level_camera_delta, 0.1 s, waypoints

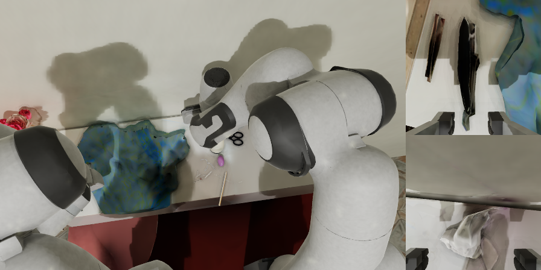R 30 902 523, -2 99 12, 97 -1 23, 78. L -393 901 242, 1 100 0, 92 -1 39, 31. Camera 947, 0 89 45, 100 0 0

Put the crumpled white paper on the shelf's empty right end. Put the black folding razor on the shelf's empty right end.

R496520507501498500500 L493523506499501501501
